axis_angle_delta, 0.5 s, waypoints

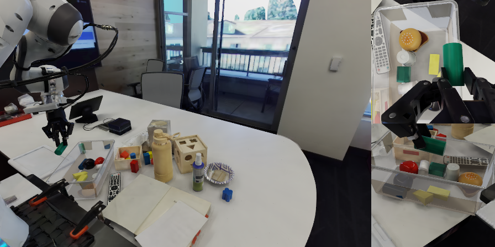R 345 313 203, -27 -33 -90, -53 83 -15, 28. Camera -10 -539 653, 78 45 -44, 49 -87 -1

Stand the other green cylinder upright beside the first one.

position: 7.0 11.1 -1.5; rotation: -0.15 -0.94 -0.29 51.2; gripper: 0.0
